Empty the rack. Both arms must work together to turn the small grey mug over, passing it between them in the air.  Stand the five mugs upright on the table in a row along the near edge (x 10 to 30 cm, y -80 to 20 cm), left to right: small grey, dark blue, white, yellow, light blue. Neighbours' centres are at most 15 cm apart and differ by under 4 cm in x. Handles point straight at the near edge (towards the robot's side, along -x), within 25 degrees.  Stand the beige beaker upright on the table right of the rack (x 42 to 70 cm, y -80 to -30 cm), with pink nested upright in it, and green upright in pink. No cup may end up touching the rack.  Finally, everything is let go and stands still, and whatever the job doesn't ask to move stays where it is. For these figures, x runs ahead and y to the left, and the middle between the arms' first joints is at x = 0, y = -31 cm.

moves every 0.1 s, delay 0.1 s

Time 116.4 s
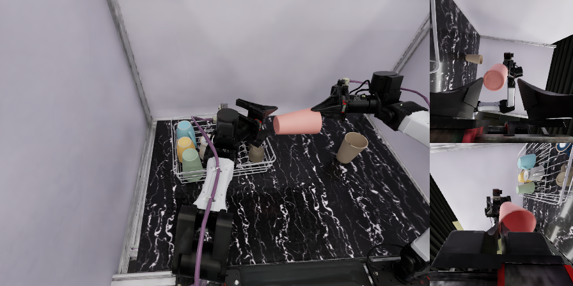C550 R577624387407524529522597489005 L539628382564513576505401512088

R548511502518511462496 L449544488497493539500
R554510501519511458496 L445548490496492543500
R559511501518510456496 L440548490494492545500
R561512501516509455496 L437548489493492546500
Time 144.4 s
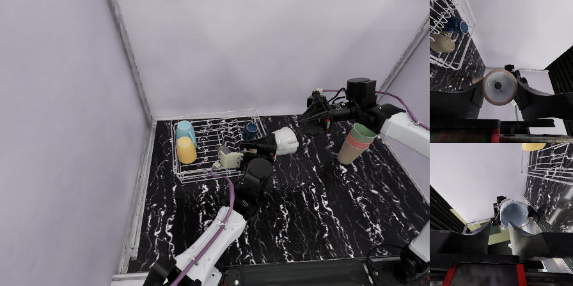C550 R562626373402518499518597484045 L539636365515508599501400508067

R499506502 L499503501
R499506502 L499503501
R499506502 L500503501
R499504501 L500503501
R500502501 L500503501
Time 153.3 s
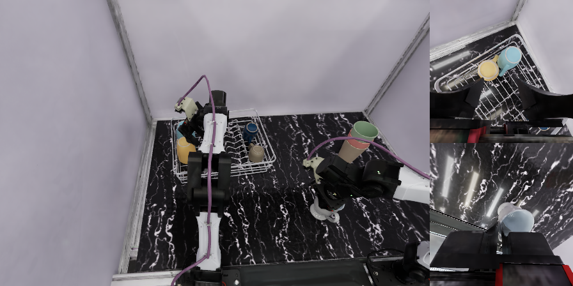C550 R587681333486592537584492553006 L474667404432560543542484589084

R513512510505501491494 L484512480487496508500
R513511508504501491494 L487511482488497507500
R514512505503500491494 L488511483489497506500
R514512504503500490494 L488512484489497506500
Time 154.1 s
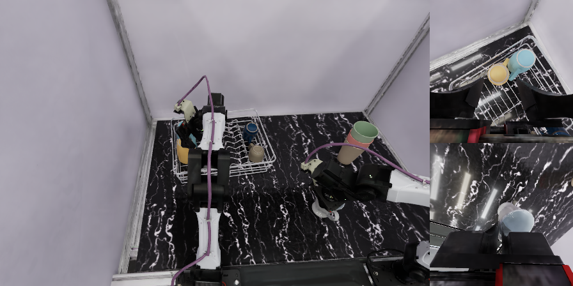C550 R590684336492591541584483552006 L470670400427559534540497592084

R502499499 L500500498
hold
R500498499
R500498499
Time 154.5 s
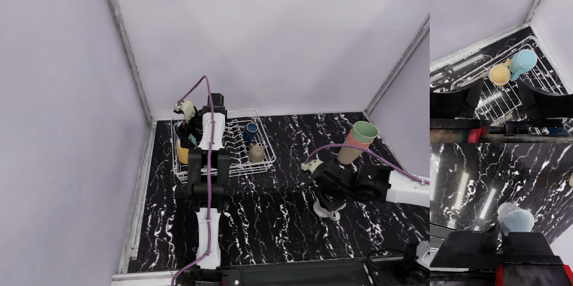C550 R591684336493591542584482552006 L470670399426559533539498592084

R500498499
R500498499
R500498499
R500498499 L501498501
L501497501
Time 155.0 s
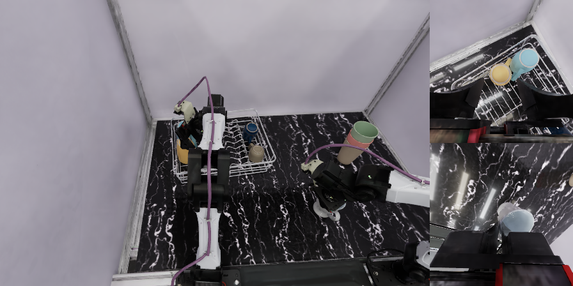C550 R591684336493591542584482552006 L470671399426559533539499592084

L501497501
L501496502
L501496502
L501496502
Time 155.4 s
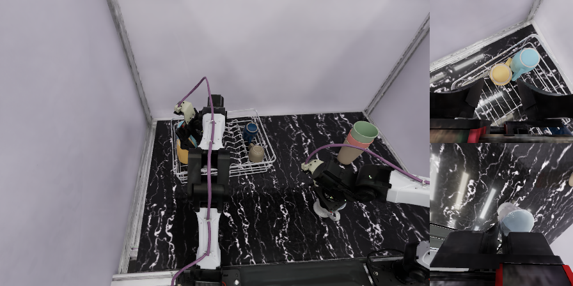C550 R591684336493591542584482552006 L470672399426559532539499592084

L501496502
L501497501
L501497501
L501497501
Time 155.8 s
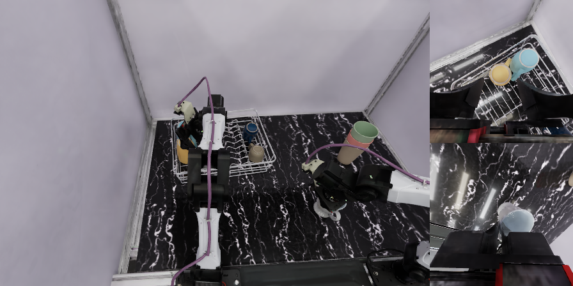C550 R591684336493591542584482552006 L470671399426559533539498592084

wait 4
R498503500499499500494 L498505501499499498500
R498506499 L495509503498498497500
R498510499499497500494 L492517504498497497500
R498514499499497499494 L488524506497496496500
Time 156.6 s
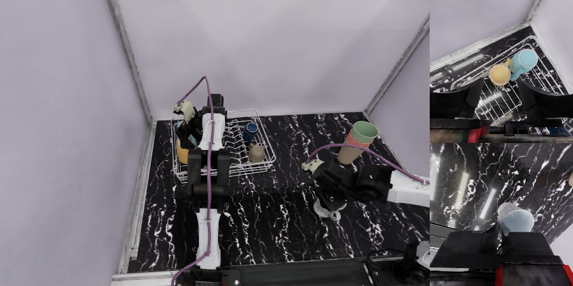C550 R591684336493591542584482552006 L469670399426559533539497592084

R498517500499496499494 L487532507497496497500
R497518500499496499494 L488538509496497497500
R496517501499496500494 L491537509497498497500
R496517501499496500494 L493535509498499498500
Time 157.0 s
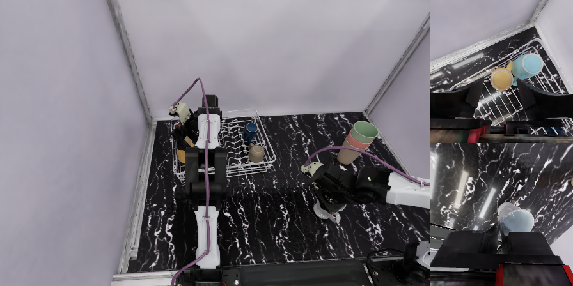C550 R591687335493591541583482554006 L465675400426561530536497593084

R496516501499496500494 L495532507
R496515501499496499494 L495533505497500498500
R496513501499497499494 L496531503496500498500
R496511501 L497529501495500498500
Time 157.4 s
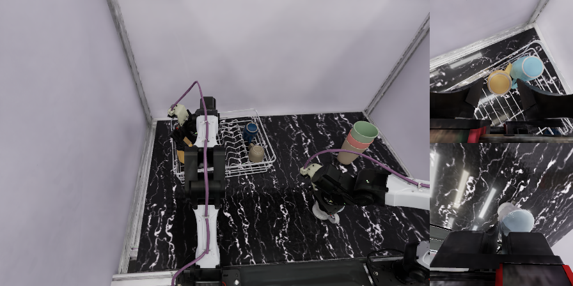C550 R591688335492591541582483555006 L464677402427560531535494593084

R497510501 L498526500495500499500
R498510500 L499525500494501499500
R498510500 L499525499494501499500
R499509500 L500525499494501499500
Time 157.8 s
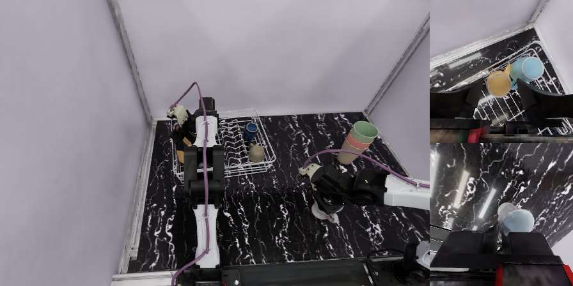C550 R590689336492591541581483556006 L464678402427560532535494593084

R499506500 L500524498495500499500
R500503500 L499516498496500499500
R499503499 L499506499
R500503499 L499497501
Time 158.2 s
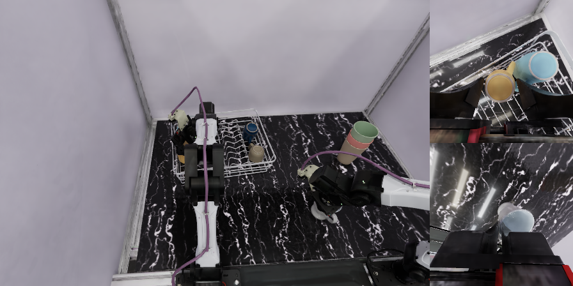C550 R590690336492591540580482557006 L464685401428563528536499593084

R500503499 L500495501
R500503499 L500495501
R500503499 L500495501
R500503499 L501495502
R500503500 L501495501
R500503499 L500495501
R500503499 L500495501
R500503499 L500495501
R500503499 L500495501
R500503499 L500495501
R500503499 L500495501
R500503499 L501495501
R500503499 L500496501
R500503499 L500496501
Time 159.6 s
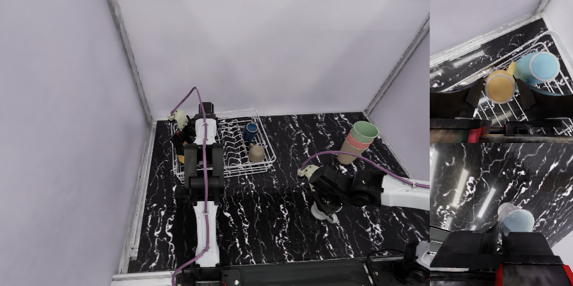C550 R590690336492591541580482557006 L463685402428563528536499593084

R500503499 L500497500
R500503499 L501497500
R500503499
R500503499
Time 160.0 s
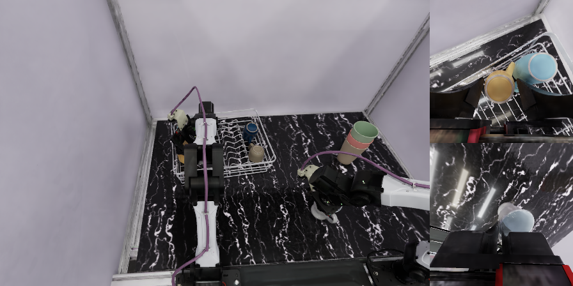C550 R590690336492591541580482557006 L463684402428563529536498593084

R500503499
R500503499500500500540 L500499499500500500460
R500503499500500500540 L500499499500500500460
R500502499500500500535 L500499500500500500460
R501497500 L500499500500500500460
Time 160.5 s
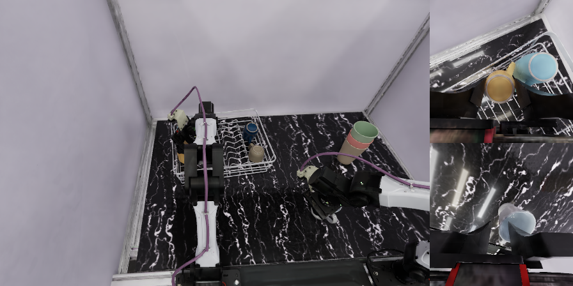C550 R590692336492591540580482557044 L463684402428563528536499593072

R500495500 L500499500500500500460
R501495500 L500499500500500500460
R500495499
R499484499 L500487499
R498472499499501501500 L500476499
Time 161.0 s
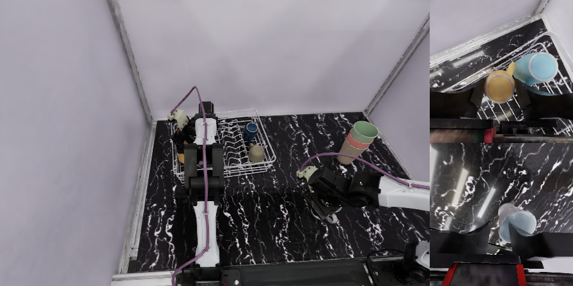C550 R590692336492591540580482557045 L463684401428563528536499593072

R496449498500501501500 L499454501
R493430498 L497434506502500501490
R491438503491507508500 L502418494508500500490
R491455507480513512500 L508415478512500498490
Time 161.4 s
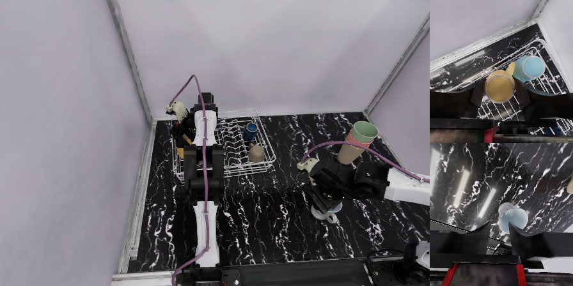C550 R586676337488590541580485557045 L464668403428563530536496593072

R493476511469518516500 L524426459518502494490
R492489513463520517500 L536428451524503490490
R486492509460519520500 L556443456533505486490
R480486507460518523500 L569456469539507483490
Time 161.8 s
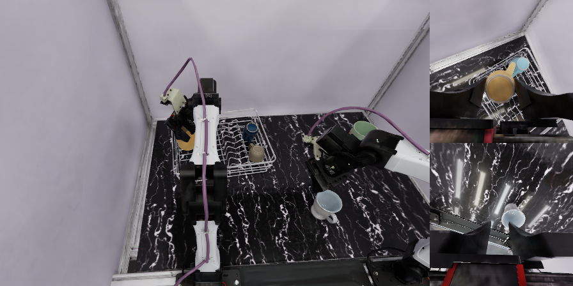C550 R584669344480595523590508543045 L469647390432561540537482591072

R477480508461518525500 L576477482541509480490
R476477510461518526500 L578489492542509477490
R477476511460518526500 L577493498544509474490
R477475512459519526500 L577490499546508472490
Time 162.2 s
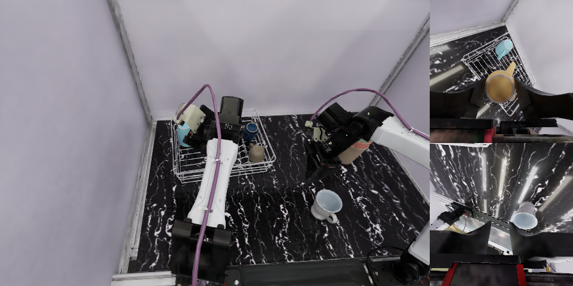C550 R579665352461592498591539518045 L491641375447555565542451576072

R478472514458519526500 L577485496548509469490
R479469516458519527500 L577480493549508467490
R480466517458518527500 L572478488547507466490
R481464519459517527500 L566477484545505464490
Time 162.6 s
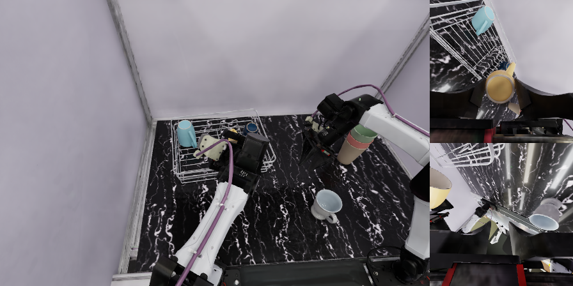C550 R573661360439577479579559484045 L515646366471540587538422549072

R483464518462515525500 L556476482540504464490
R486465518465513523500 L546474480536502464490
R484471504473509517500 L533470482530500467490
R481476492480506512500 L524469484526499469490
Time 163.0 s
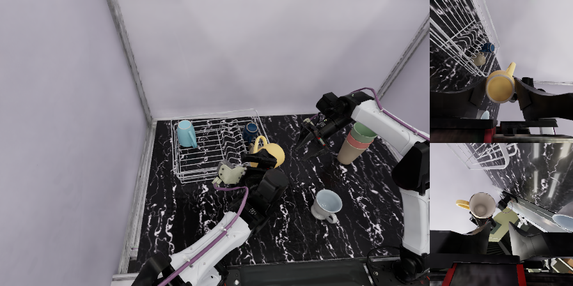C550 R569655367422555470563564456045 L534649357489520597524405522072

R485481489487504508500 L512469492520497474490
R489484490491502506500 L503473498515496479490
R493479493497501506500 L498478502510496484490
R497477495499501506500 L498485502508497487490
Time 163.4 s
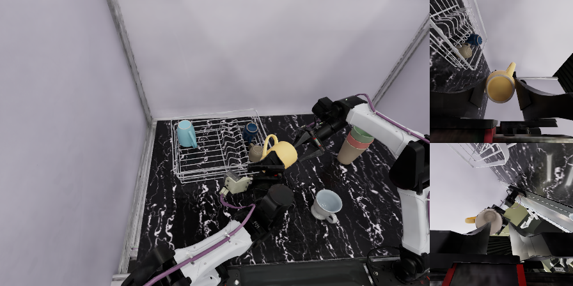C550 R565656366419548466559559445045 L538643354491507599508401507072

R499478495499501506500 L500490502506498490490
R500479495499501506500 L501492502505499490490
R500481495499501505500 L502493502505500491490
R500488496499500503500 L503493502504500493490
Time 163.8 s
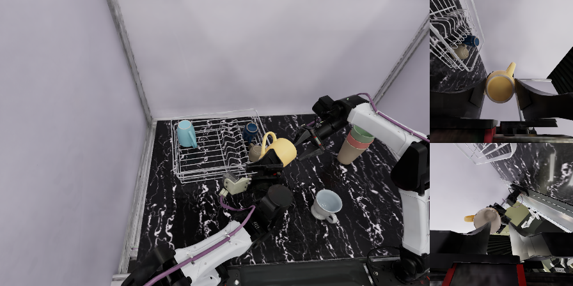C550 R565652365418546466556561445045 L538642354490505599505400505072

R500497499 L503494501503500495490
R500503501 L502493501503501496490
R500505501 L501493500502501497490
R500506501 L501495500
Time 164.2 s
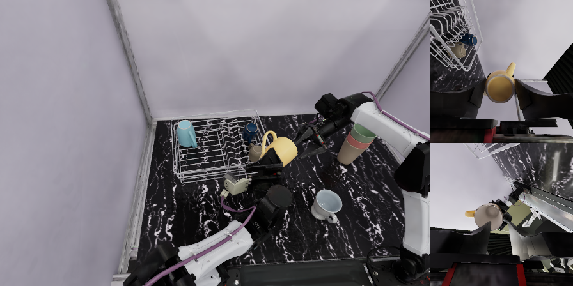C550 R564649364416543467554563445045 L538641355490503599500400502072

R500505502 L501499499
R500505502 L501500500
R500505502
R500505502
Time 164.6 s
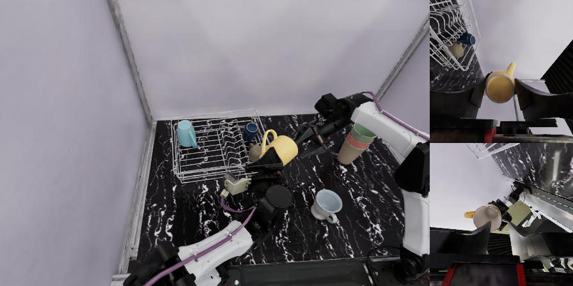C550 R565649364416543467554563444045 L538641355490502599499400502072

R500505502
R500504502
R500502501
hold
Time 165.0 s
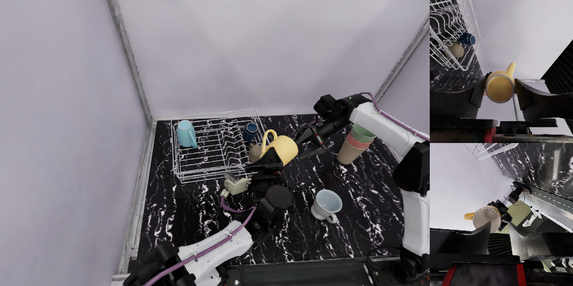C550 R564650365416543466555562443045 L538641355490502599499400502072

hold
hold
hold
hold
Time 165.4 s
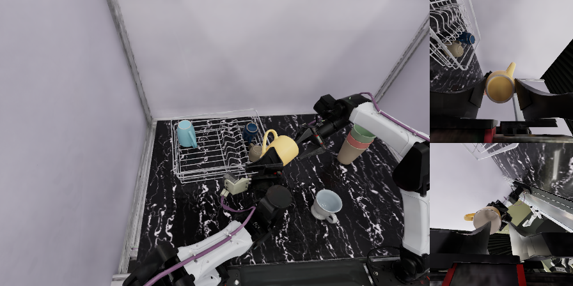C550 R564650365416543466555562444045 L538641354491502600499400502072

hold
hold
hold
hold
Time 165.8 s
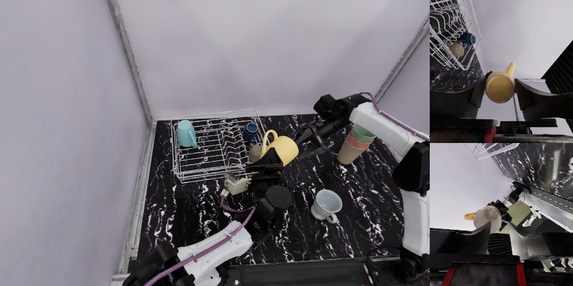C550 R564650365416543466555562444045 L538641354491503600500400503072

hold
R496499496500500500518
R492498491499500501518
R486497485499500501513
R482497479
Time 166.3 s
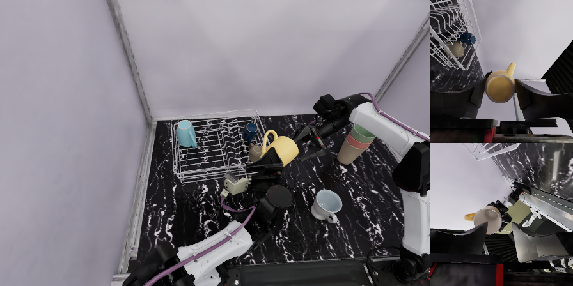C550 R564652364417543466555561443062 L538641354491503600500400503072

R480491476
R480487478
R485488485
R488491490
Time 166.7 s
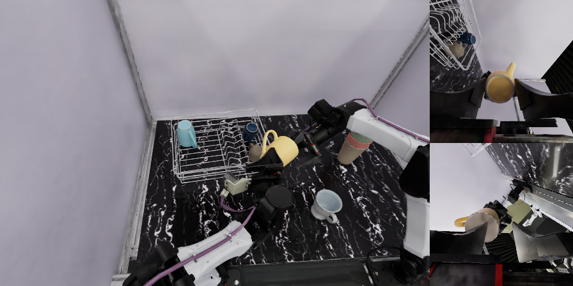C550 R558651357417543464556561444062 L538641354491503600500400503072

R493495494
R496497497
R498496496
R500494496
